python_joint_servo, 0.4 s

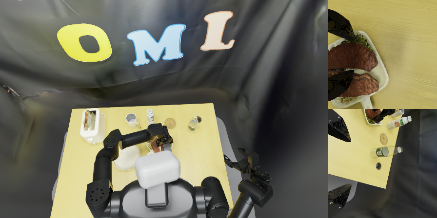R joints 31 -7 -60 -140 -2 44 79, 270 -442 247, 77 31 -56, 37 -93 -1, 92. L joints -68 12 -98 -75 -27 -9 -71, 402 -43 31, 0 0 -100, -18 98 0, 69. Camera -26 -30 1389, 47 -2 -88, -5 -100 -1
right.servo_j([0.536, -0.118, -1.053, -2.442, -0.033, 0.765, 1.370])
right.gripper.move(0.092)
left.servo_j([-1.181, 0.213, -1.713, -1.303, -0.474, -0.152, -1.238])
left.gripper.move(0.069)

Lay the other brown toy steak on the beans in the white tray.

left.servo_j([-1.189, 0.219, -1.710, -1.316, -0.467, -0.149, -1.250])
left.gripper.move(0.068)
